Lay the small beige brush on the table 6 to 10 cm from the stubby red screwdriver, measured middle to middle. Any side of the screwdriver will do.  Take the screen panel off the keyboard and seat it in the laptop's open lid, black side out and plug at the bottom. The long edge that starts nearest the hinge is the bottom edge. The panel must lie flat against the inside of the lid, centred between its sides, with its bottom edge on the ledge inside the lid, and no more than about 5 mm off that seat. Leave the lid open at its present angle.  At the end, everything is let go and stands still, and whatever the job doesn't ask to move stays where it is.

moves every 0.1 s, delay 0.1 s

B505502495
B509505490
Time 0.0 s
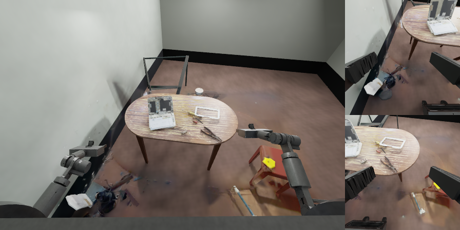C546 R621707411496570571600502503096e631665277 L368720390500569572600499500096e365667255 E500547

B513507486
B517509485
B518510482
B519510481
B519511480
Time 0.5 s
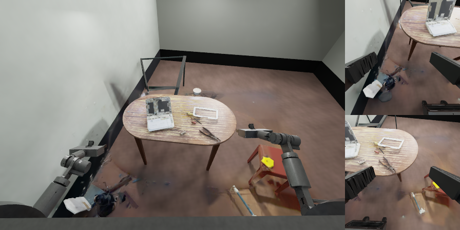C546 R621707411496570571600502503096e631665277 L368720390500569572600499500096e365667253 E500547

B519511480
B519511480
B519511480
B519511480
B519511480
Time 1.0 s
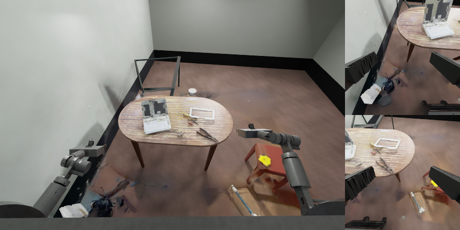C546 R621707411496570571600502503096e631665277 L368720390500569572600499500096e365667253 E500547

B519511480
B519511480
B519511480
B519511480
B519511480
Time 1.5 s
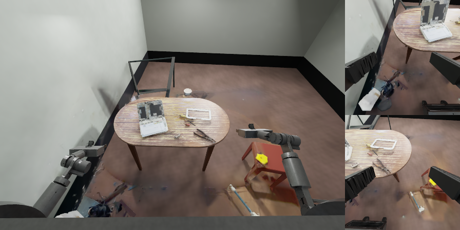C546 R621707411496570571600502503096e631665277 L368720390500569572600499500096e365667253 E500547

B519511480
B519511480
B519511480
B519511480
B519511480
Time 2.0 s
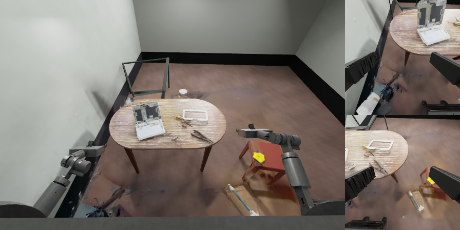C546 R621707411496570571600502503096e631665277 L368720390500569572600499500096e365667253 E500547

B519511480
B519511480
B519511480
B519511480
B519511480
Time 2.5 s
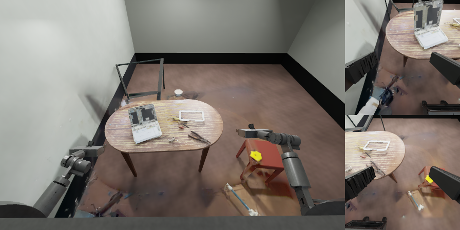C546 R621707411496570571600502503096e631665277 L368720390500569572600499500096e365667253 E500547

B519511480
B519511480
B518511480
B518511479
B518511480
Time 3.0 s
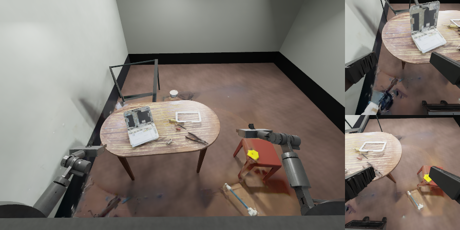C546 R621707411496570571600502503096e631665277 L368720390500569572600499500096e365667253 E500547

B519511480
B519512480
B519512480
B519512480
B519511480
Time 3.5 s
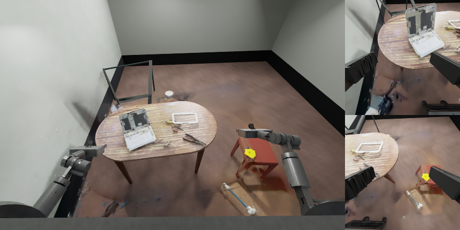C546 R621707411496570571600502503096e631665277 L368720390500569572600499500096e365667253 E500547

B518511480
B518511480
B518511480
B518511480
B519511480
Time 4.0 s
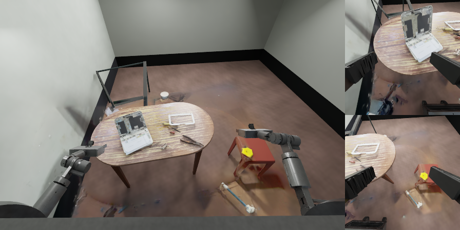C546 R621707411496570571600502503096e631665277 L368720390500569572600499500096e365667253 E500547

B519511480
B519511480
B519511480
B518511480
B518512480
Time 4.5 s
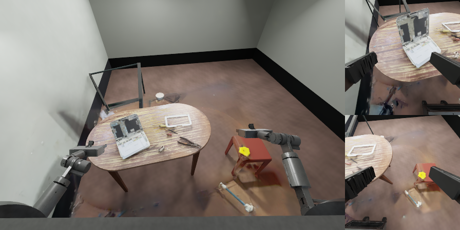C546 R621707411496570571600502503096e631665277 L368720390500569572600499500096e365667253 E500547

B518512480
B518512479
B518511480
B518511480
B518511480
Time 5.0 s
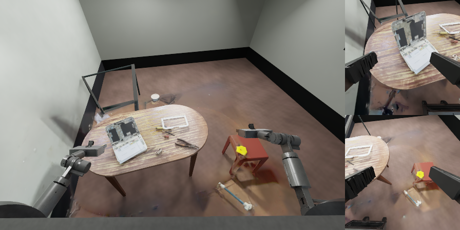C546 R621707411496570571600502503096e631665277 L368720390500569572600499500096e365667253 E500547

B518511480
B519511480
B519511480
B519511480
B518511480
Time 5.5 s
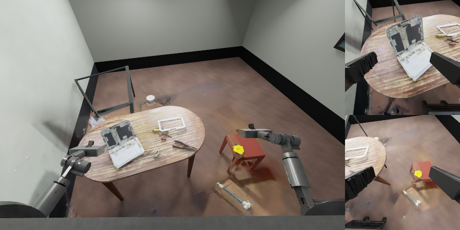C546 R621707411496570571600502503096e631665277 L368720390500569572600499500096e365667253 E500547

B518511480
B518511479
B518512479
B518512479
B518512480
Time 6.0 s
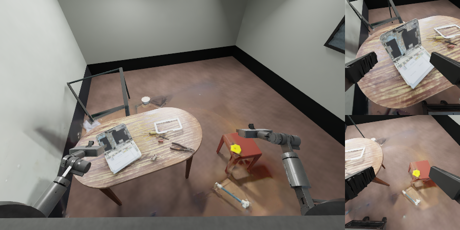C546 R621707411496570571600502503096e631665277 L368720390500569572600499500096e365667253 E500547

B518511480
B518511480
B518511480
B518511480
B519511480
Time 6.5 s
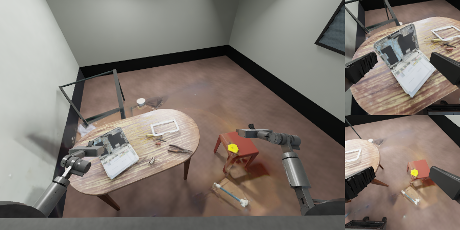C546 R621707411496570571600502503096e631665277 L368720390500569572600499500096e365667253 E500547

B519511480
B519510480
B519510480
B519510480
B519509480
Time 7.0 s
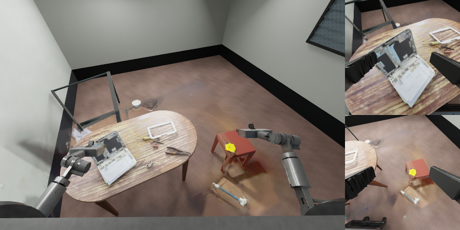C546 R621707411496570571600502503096e631665277 L368720390500569572600499500096e365667253 E500547

B519509480
B520508480
B520508480
B520508480
B520508480
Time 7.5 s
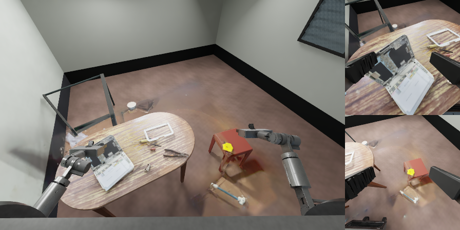C546 R621707411496570571600502503096e631665277 L368720390500569572600499500096e365667253 E500547

B520509480
B520509480
B520509480
B520509480
B520508480
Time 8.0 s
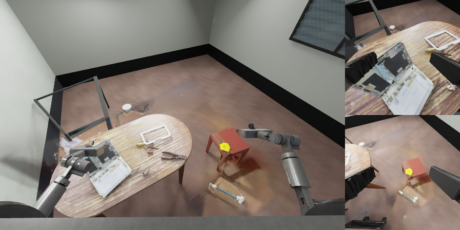C546 R621707411496570571600502503096e631665277 L368720390500569572600499500096e365667253 E500547

B520508480
B520508480
B520508480
B515506485
B511504490
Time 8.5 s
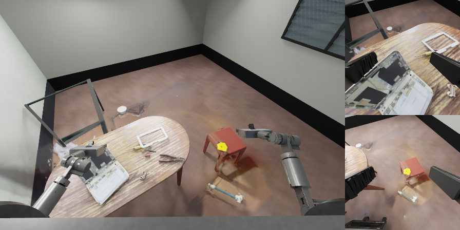C546 R621707411496570571600502503096e631665277 L368720390500569572600499500096e365667252 E500547

B507502493
hold
hold
hold
hold
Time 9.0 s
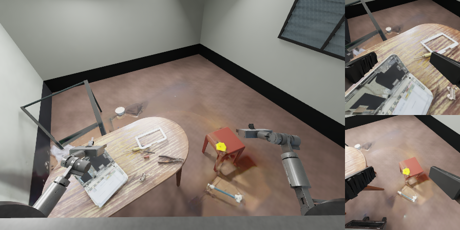C546 R621707411496570571600502503096e631665277 L368720390500569572600499500096e366667253 E500547

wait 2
L508502496498501500500
L516503492497502501500
L527504488495504501500
L535507484493505501500
L545508480491506502500
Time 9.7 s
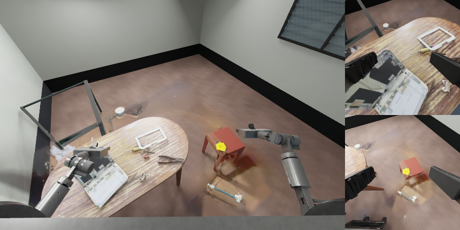C546 R621707411496570571600502503096e631665277 L379723384503575566600501495096e370668254 E500547

L554510475489507502500
L556511475489507502500
L555512476489508502500
L555514476490508502500
L554516476490507502500
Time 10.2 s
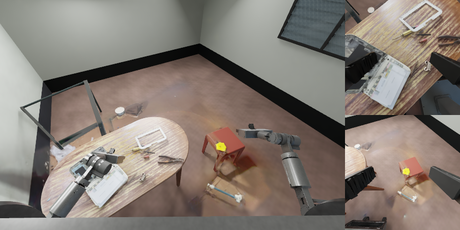C546 R621707411496570571600502503096e631665277 L408730370507588547598503481096e382667256 E500547

L554517475489507501500
L554518476489507501500
L546516480491506502500
L538513484493505502500
L528509488495503501500
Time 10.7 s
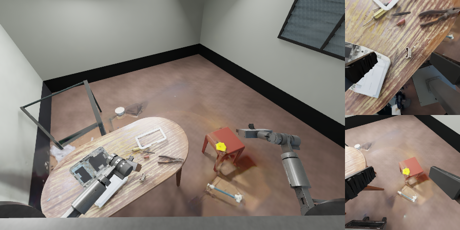C546 R621707411496570571600502503096e631665277 L435740358509595529595501469096e395666261 E500547

L520506492496502500500
L510503496e498500507
L502500500e494501504
hold
hold
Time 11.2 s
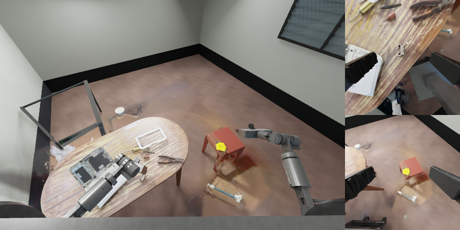C546 R621707411496570571600502503096e631666277 L440741356509596525594500467096e398666264 E500547

hold
R500507500e500507500 L500507500e500507500
R500514500e500514500 L500514500e500514500
R500518500e500518500 L500518500e500518500
R500518500e500518500 L500518500e500518500
R500517500e500517500 L500517500e500517500
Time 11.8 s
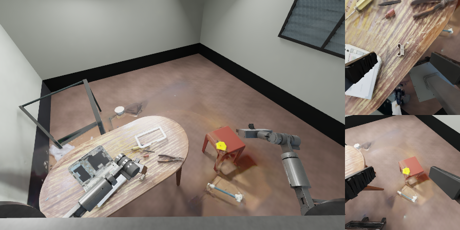C546 R621707411496570571600502503096e631665277 L440741356509596525594500467096e398665264 E500547

R500517500e500517500 L500517500e500517500
R500518500e500518500 L500518500e500518500
R500518500e500518500 L500518500e500518500
R500518500e500517500 L500518500e500517500
R500517500e500517500 L500517500e500517500
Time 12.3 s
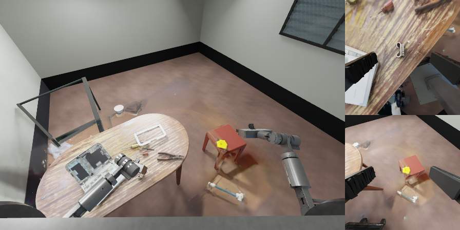C546 R621707411496570571600502503096e631665277 L440741356509596525594500467096e398665264 E500547

R500517500e500518500 L500517500e500518500
R500518500e500518500 L500518500e500518500
R500518500e500518500 L500518500e500518500
R500517500e500517500 L500518500e500518500
R500518500e500517500 L500518500e500517500
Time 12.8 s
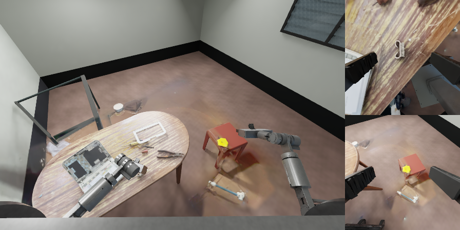C546 R621707411496570571600502503096e631664277 L440741356509596525594500467096e398664264 E500547

R500512500e500511500 L500511500e500511500
R500505500e500506500 L500505500e500506500
R500503500e500504500 L500503500e500504500
R500503500e500505500 L500503500e500505500
R500503500e500506500 L500503500e500506500
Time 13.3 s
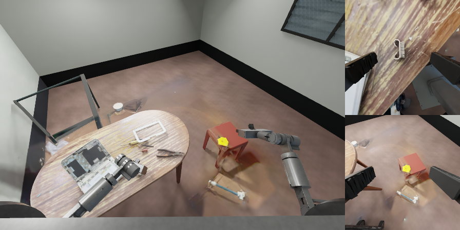C546 R621707411496570571600502503096e631665277 L440741356509596525594500467096e398664264 E500547

R500504500e500504500 L500504500e500504500
R500503500e500504500 L500503500e500503500
R500503500e500504500 L500503500e500504500
R500503500e500505500 L500503500e500505499
R500503500e500506500 L500503500e501506499
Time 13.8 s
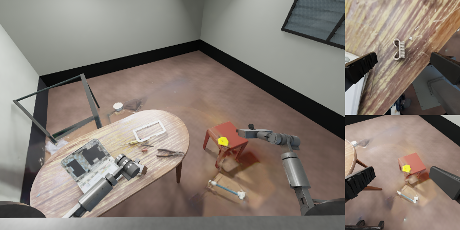C546 R621708411496570571600502503096e631665277 L440742356509596525594500467096e398664264 E500547

R500503500e500505500 L500503500e500505500
R500503500e500504500 L500502500e500504500
R500503500e500505500 L500503500e500505500
R500503500e500506500 L500503500e500506500
R500504500e500504500 L500504500e500504500
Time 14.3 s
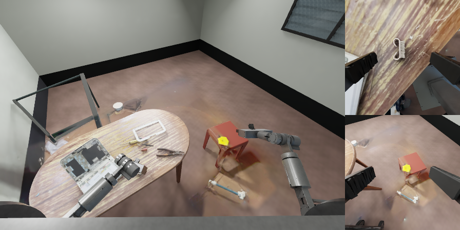C546 R621707411496570571600502503096e631665277 L440741356509596525594500467096e398665264 E500547

R500503500e500504500 L500503500e500504500
R500503500e500504500 L500503500e500504500
R499503500e501505500 L500503499e501505499
R499503500e501506500 L500503500e501506499
R500502500e500504500 L500503500e500504500
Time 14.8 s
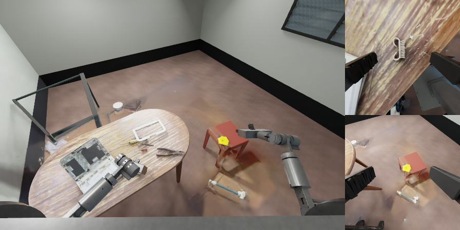C546 R621707411496570571600502503096e631665277 L440742356509596525594500467096e398664264 E500547

Re500502500 Le500502500
Re500502500 Le500502500
Re500502500 Le500502500
Re500502500 Le500502500
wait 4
L498509504500502500480
L497517508500503500480
L496520509500502501481
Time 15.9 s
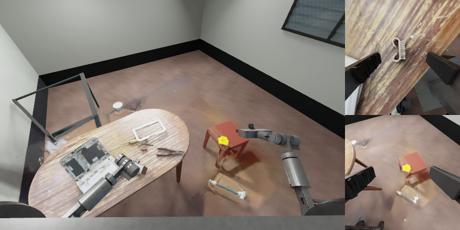C546 R621707411496570571600502503096e631665277 L439745358510596525594500465078e397665265 E500547

L497520508500502500486
L499517506500501500494
L500514505
L501511503
L501508502e495500506
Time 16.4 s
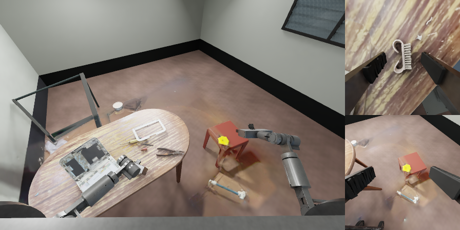C546 R621707411496570571600502503096e631665277 L439754360510596525593500463062e397664270 E500547

L500504501500500500460e495501504
L499501501500500500460
L500500501500500500481
L500500501500500500490
L500501500500500500492
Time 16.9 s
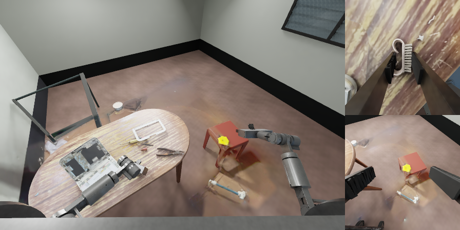C546 R621707411496570571600502503096e631665277 L439755361510596525593500463026e396664271 E500547

L500501500500500500492
L500500500500500500492
L500494500
L500489500
L500484500
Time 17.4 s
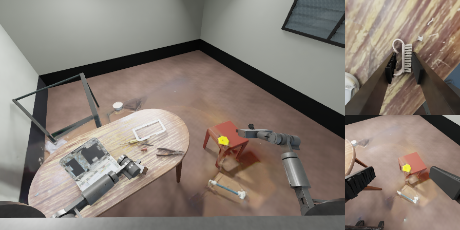C546 R621707411496570571600502503096e631665277 L439752361510596525593500463026e396664271 E500547

L500479500
L501488500
hold
hold
hold
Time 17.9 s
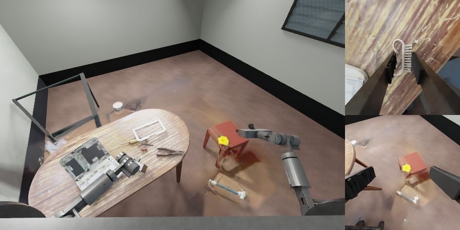C546 R621707411496570571600502503096e631665277 L439747361510596525593500463026e396664272 E500547

L500501509
L500500518
L500498530
L500499539
L500502537
L500505532
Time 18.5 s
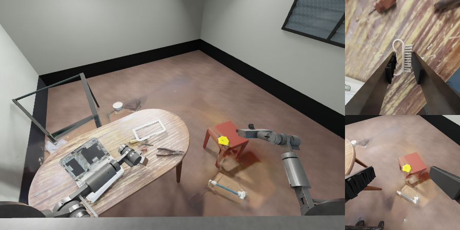C546 R621707411496570571600502503096e631665277 L439747376510596525593500463026e398661283 E500547

L500512518
L499517507
L499515502
L500511501
L500506500
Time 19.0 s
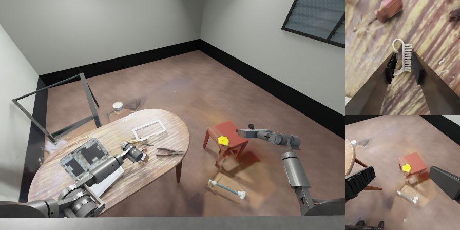C546 R621707411496570571600502503096e631665277 L438755381510596525593500463026e400658291 E500547

hold
hold
hold
L501500500500499500525
L501500500501499499525
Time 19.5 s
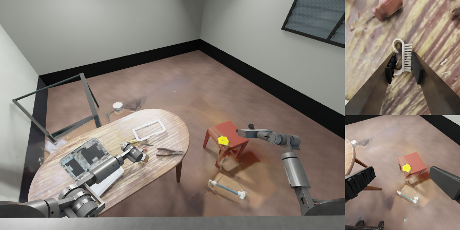C546 R621707411496570571600502503096e631665277 L439755381510596525593500464043e400658291 E500547

L500492499501500500508
L499485498500500502500
L499476497501500503500
L498468495502500503500
L490467484504500509507
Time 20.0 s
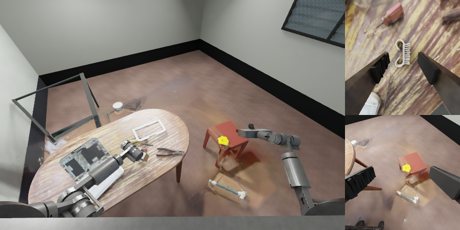C546 R621707411496570571600502503096e631665277 L438744380506596526593504463051e399660285 E500547

L481468472505500515507
L476483463506501517508
L471496458507501518507
L470501455506501519508
L470501456506501519506
